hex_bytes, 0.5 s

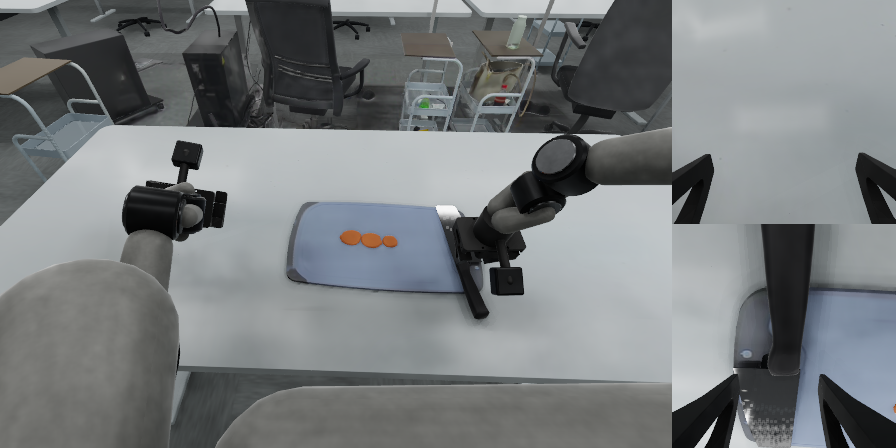R 258 494 391, 0 98 18, -100 1 -2, 50. L -281 446 491, -16 63 76, 97 23 2, 89. Base. Camera 548, 0 72 70, 100 0 0

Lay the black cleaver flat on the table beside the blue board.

8548149697FE81B820E1E80080080080080080001C800800800
